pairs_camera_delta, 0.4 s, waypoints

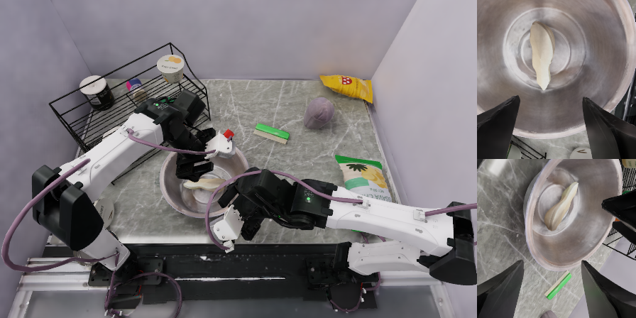R -7 104 705, -65 19 74, -53 -81 -26, 68. L -113 22 779, 41 48 78, 0 85 -52, 73. Camera 861, 2 -51 -86

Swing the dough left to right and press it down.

R: position x=+7 y=-1 z=-4 rotation rx=-0.2 ry=+2.1 rz=+0.5 grip=+1 | L: position x=+0 y=+0 z=+0 grip=-1
